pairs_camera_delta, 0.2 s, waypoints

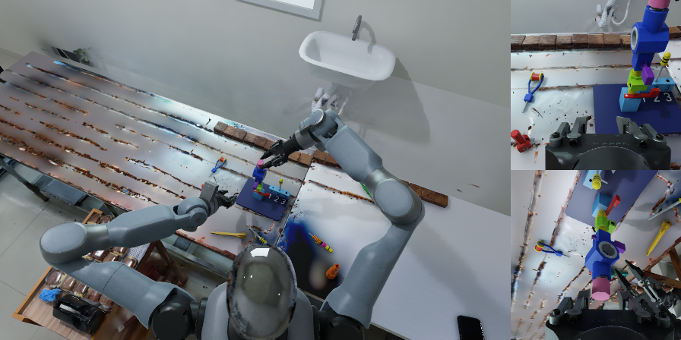R 25 -26 1181, -71 41 57, 3 83 -56, 38. L -97 98 1260, 34 -12 93, 87 40 -27, 43. Camera 1229, 2 -56 -83

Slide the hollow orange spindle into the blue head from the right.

R: position x=+18 y=-9 z=-13 rotation rx=+0.3 ry=+0.2 rz=+0.4 grip=+12 | L: position x=+28 y=+22 z=-10 rotation rx=+0.3 ry=+4.5 rz=+4.7 grip=+1
